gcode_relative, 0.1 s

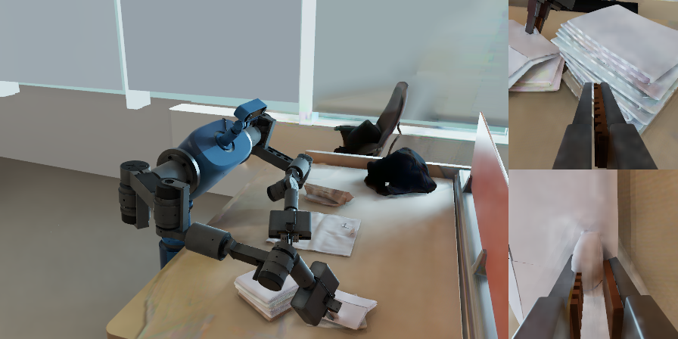R 752 -322 37, 29 48 -83, -14 -84 -53, 9. L 553 -162 94, 35 -85 -41, -93 -38 0, 0. Base. Camera 1067 -1367 844, -44 83 -34, 88 47 0

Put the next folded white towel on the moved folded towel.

T1 G91 G1 X0.1 Y1.7 Z2.5 A0.4 B0.0 C0.0 S24.5
